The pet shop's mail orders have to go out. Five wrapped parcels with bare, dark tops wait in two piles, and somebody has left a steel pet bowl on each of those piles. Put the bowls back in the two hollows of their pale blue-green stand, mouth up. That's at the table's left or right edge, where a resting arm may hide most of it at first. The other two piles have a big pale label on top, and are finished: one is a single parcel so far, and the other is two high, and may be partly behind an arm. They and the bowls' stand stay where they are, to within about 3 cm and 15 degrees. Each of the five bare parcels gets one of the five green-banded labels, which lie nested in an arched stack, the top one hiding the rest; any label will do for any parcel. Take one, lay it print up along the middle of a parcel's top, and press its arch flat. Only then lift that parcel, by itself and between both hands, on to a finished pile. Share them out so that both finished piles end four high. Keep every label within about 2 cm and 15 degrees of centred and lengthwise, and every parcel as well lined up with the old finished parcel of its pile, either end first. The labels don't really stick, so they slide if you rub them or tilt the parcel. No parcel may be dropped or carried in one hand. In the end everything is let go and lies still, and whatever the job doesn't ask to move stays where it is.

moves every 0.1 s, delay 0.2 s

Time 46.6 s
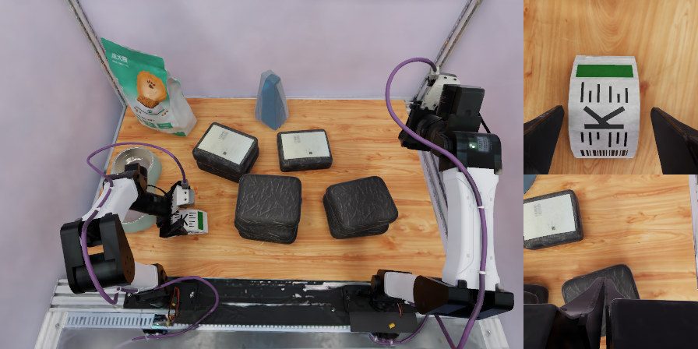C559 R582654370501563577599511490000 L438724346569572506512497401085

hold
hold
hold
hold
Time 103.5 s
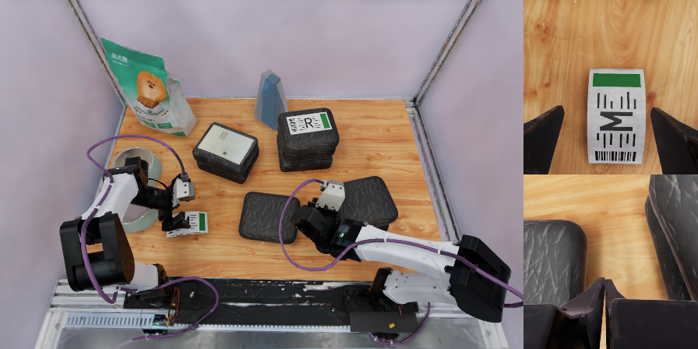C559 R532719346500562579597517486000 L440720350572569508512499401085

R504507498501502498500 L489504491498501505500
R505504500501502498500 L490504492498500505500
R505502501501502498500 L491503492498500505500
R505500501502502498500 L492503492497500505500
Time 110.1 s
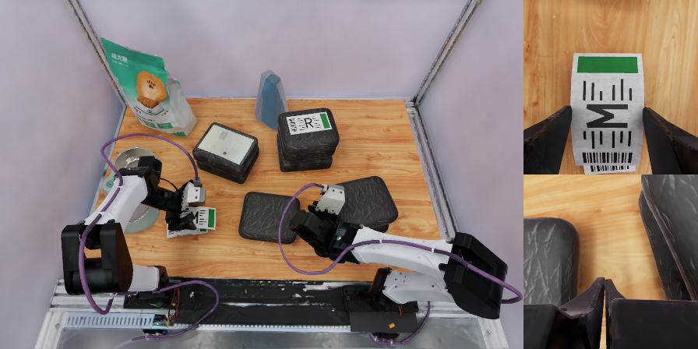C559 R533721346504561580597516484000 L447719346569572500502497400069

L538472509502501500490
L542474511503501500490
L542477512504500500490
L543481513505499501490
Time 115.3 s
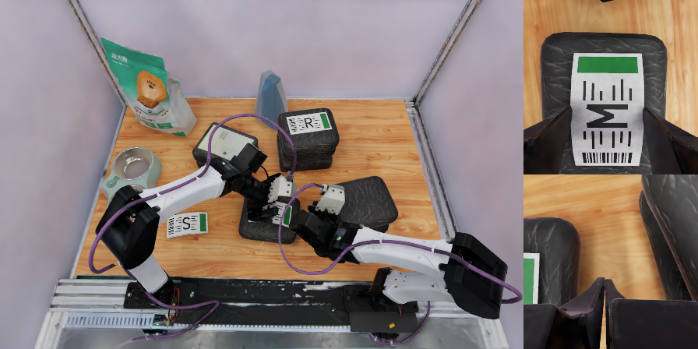C559 R533721346503561579597516484000 L503715348566574487484497401069

L502502502501500499514
L501497501500501499514
L500487501500501500513
L500478501
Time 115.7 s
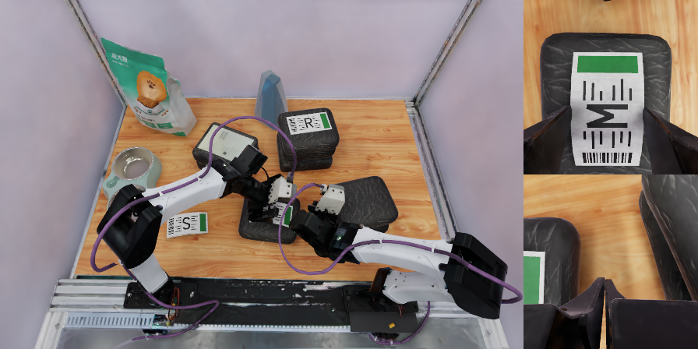C559 R533721346503561579597516484000 L504716348567573487484498401075

L501477502
L499484501
L497492498
L496495499
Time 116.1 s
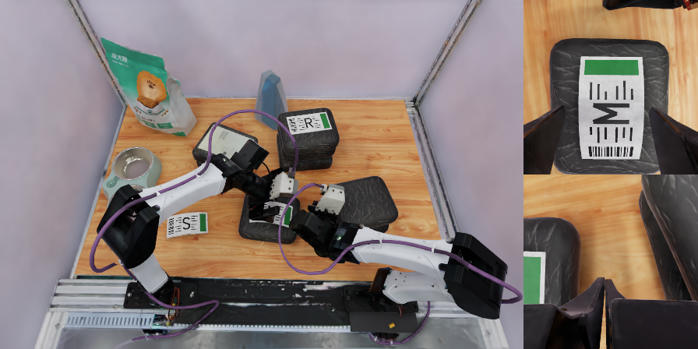C559 R533721346503561579597516484000 L505712349567573487484498401081

L498495501500500499460
L499494503501500498460
L499496503501500498461
L500499503501500498487
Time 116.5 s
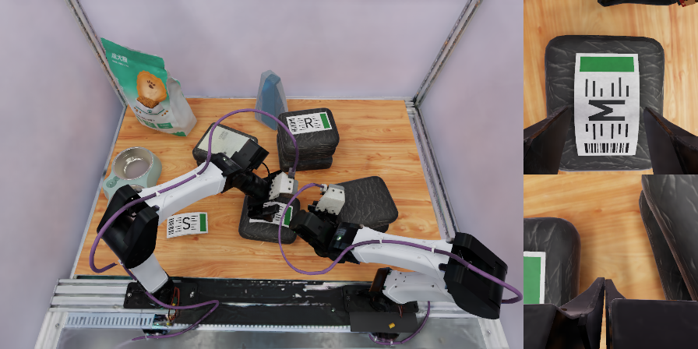C559 R533721346503561579597516484000 L504712348566574486484496401057

L499511502501500498492
L498524501501501499500
L493537498499500502500
L489545497497500505500
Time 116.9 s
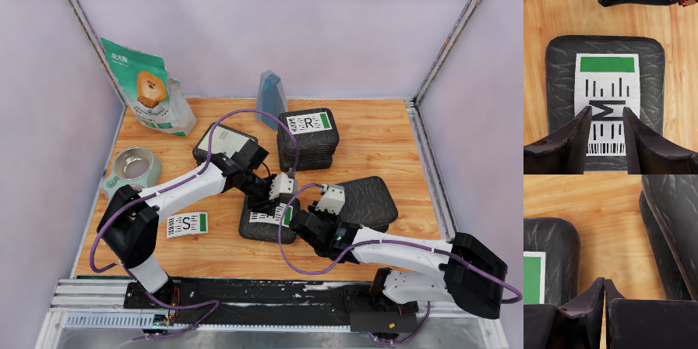C559 R533721346503561579597516484000 L504713348566574486484496401031

L490539499498500505500
L490530499498500505500
L489525498498499505500
L493514501499499503500
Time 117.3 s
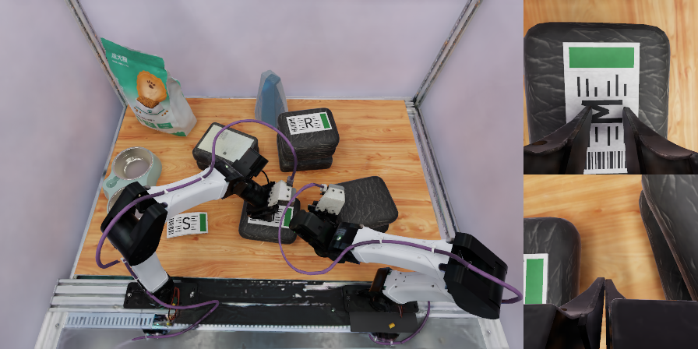C559 R533721346503561579597516484000 L503720347564575485483494402031

L498504504501499500500
L501490505502499498500
L504477507503499496500
L500472507503495494500
L495469508504491492500
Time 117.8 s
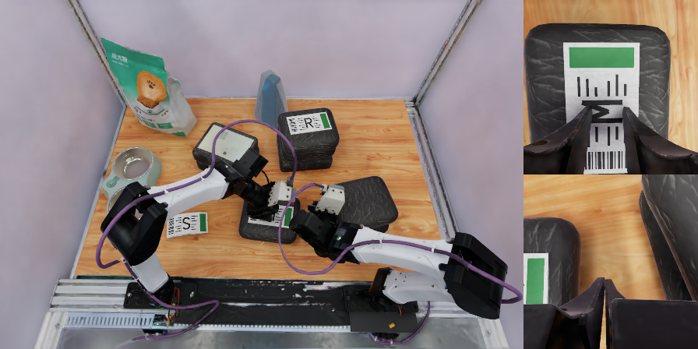C559 R533721346503561579597516484000 L503720347565575485483495402031

L484475507504484489500
L475484510503478487500
L467493513503474485500
L467494518504473484500
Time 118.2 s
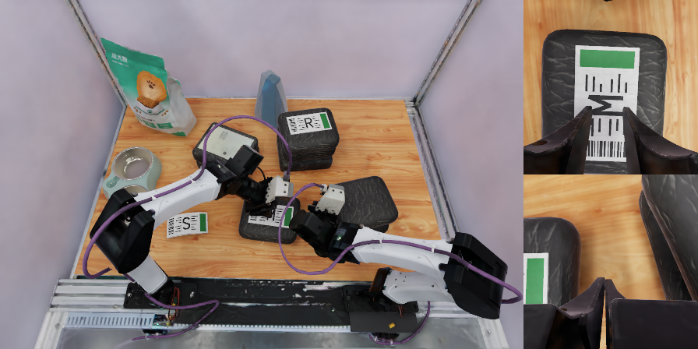C559 R533721346503561579597516484000 L501714347570571491490498401031

L466493521505472483470
L465490523507472483470
L465492524507472483482
L464495523507473483500
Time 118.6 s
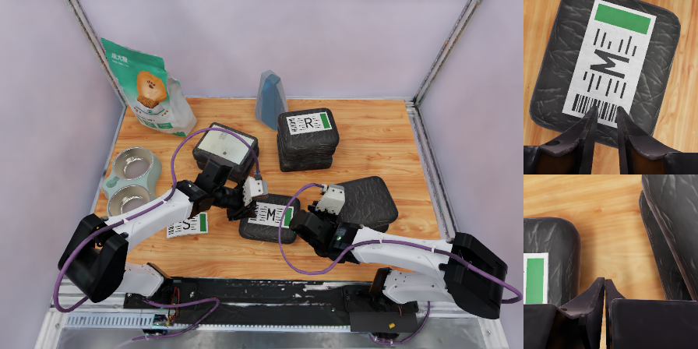C559 R533721346503561579597516484000 L488715348577563509514497401010

R499503500499497500500 L471504522507475485500
R498506500498494500500 L477510520507477486500
R495512500497489501500 L488515517507483489500
R496517499496486500500 L494513517507488492500
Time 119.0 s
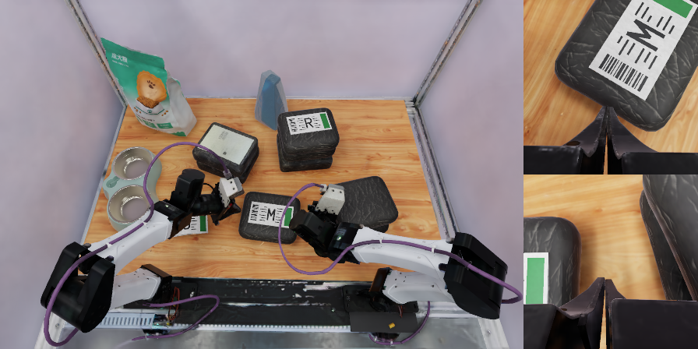C559 R533721346502561579598516485000 L477718351580552530538496407000

R496519498495485499500 L498509518508491494500
R494515498496487500500 L499505517507493495500
R491511499497489501500 L499504514507494496500
R492511499498490501500 L500503512506495497500
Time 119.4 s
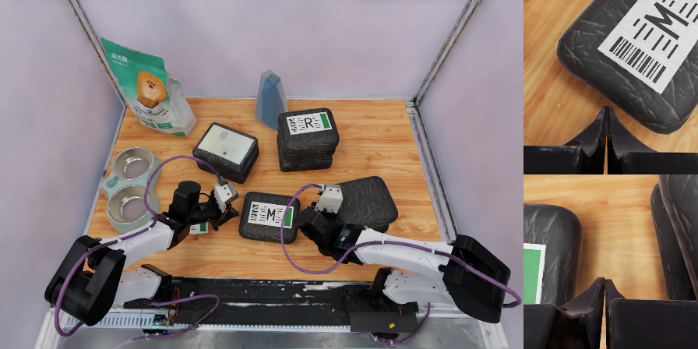C559 R532725346494564577599515495000 L476725352579548537545494411000

R493511499498492500500 L500504510505495498500
R494513499498493500500 L500505508505496498500
R495514499497493499500 L500505507504496498500
R495514499497495499500 L503504506504496498500
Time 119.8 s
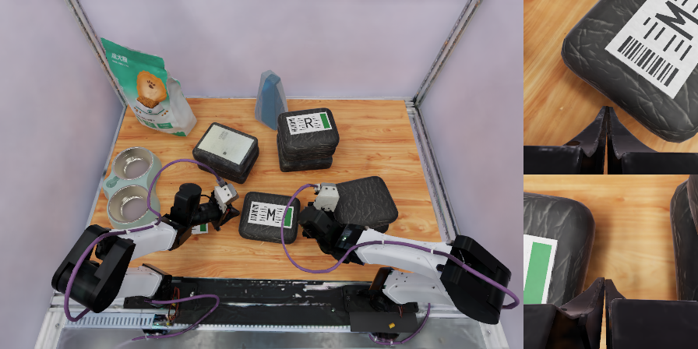C559 R529726346486564575598517503000 L476728354579546540547495412000

R495513499498496499500 L505501505504497499500
R496511498498498499500 L504498505504497499500
R498509498 L501497505504496499500
R500507498 L499497506503496498500
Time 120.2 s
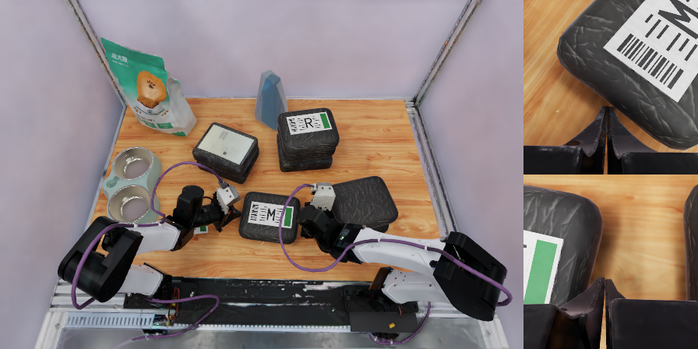C559 R528728347484565574598517507000 L477730354579546540547496412000

R500506499 L498497505503496498500
R500506499 L498498505503497498500
R500506498 L498498504503497499500
R500506498 L498498504503498499500
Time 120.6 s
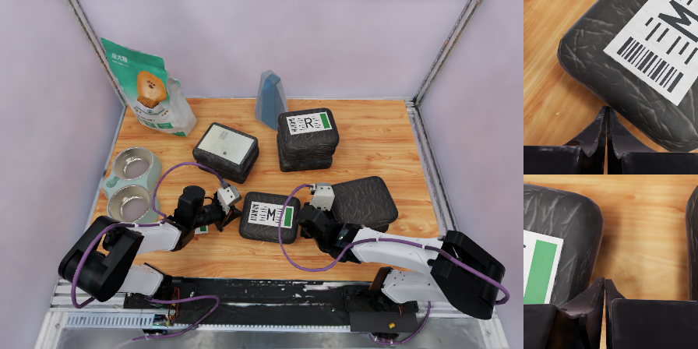C559 R527728347484566574598517507000 L478730354579545541548496412000

R501505498 L498498503
R501504498 L499499502
R502503499
hold
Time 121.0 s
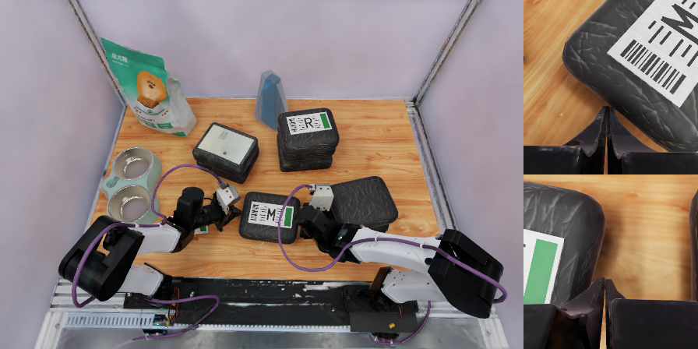C559 R527729347483566573598517507000 L477729355579543544549498413000

hold
L499502499
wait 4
R499500500 L501501499
hold
R495498501501499501500 L503500498
R491495503501498503500 L505498498499501499500
R483490504502497507500 L509495496500502498500
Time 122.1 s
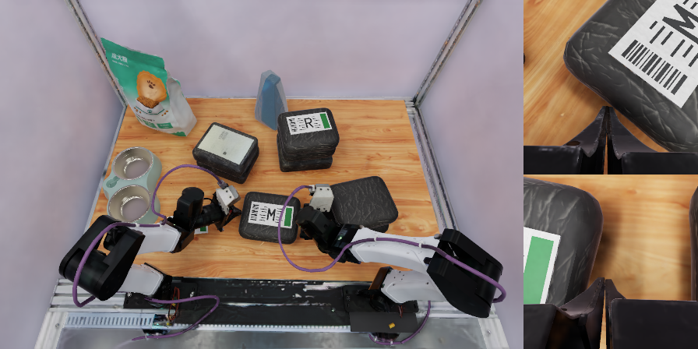C559 R527730346483566573598516507000 L477729355579543544550498413000

R477486506502497509500 L512493494500504497500
R471482506503496511500 L515491494500505496500
R468478507503496513500 L516488494501505495500
R465472508504495514500 L517483495502505494500
